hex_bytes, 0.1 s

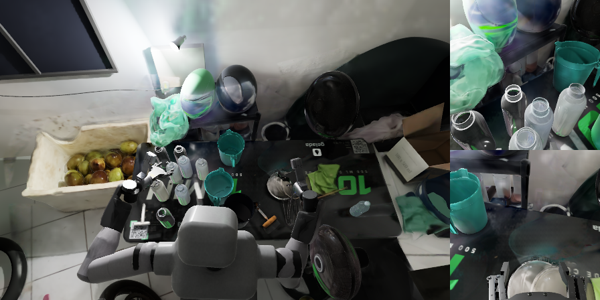R 318 1205 548, -17 58 79, 98 -1 22, 70. L -301 1225 575, 41 58 70, 86 0 -51, 69. Camera 1448, 0 87 48, 100 0 0

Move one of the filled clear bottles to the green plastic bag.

8008008008008008000007FC801846800800800000
